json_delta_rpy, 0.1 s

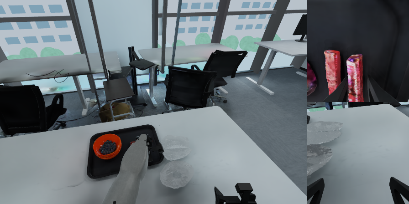R 441 -235 139, 92 1 -38, 0 -100 -3, 89. L 662 111 19, 24 4 -97, -93 -29 -24, 25. Base. Camera 154 58 775, 81 0 -58, 0 -100 0

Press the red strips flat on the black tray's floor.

{"left": {"position": {"x": 1.3, "y": 0.1, "z": 0.3}}}
